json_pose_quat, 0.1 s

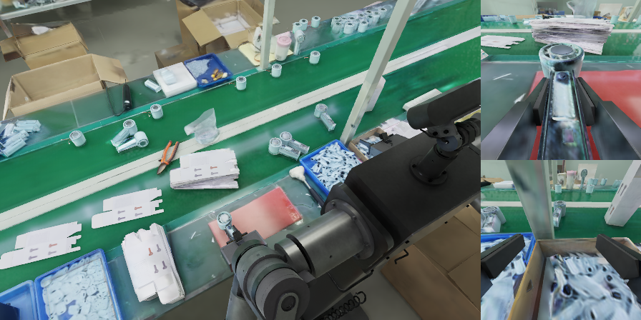R 365 -419 125, 92 0 -39, 0 -100 0, 80. L 306 322 51, 93 0 -38, 0 -100 0, 27. Camera -120 513 1137, 52 -29 -80, -48 -88 0
{"right": {"position": [0.365, -0.419, 0.125], "rotation": [0.002, 0.833, -0.001, 0.553], "gripper": 0.080}, "left": {"position": [0.306, 0.322, 0.051], "rotation": [0.000, -0.830, 0.000, -0.557], "gripper": 0.027}}

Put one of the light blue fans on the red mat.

{"left": {"position": [0.305, 0.322, 0.045], "rotation": [0.000, -0.831, 0.000, -0.557], "gripper": 0.047}}
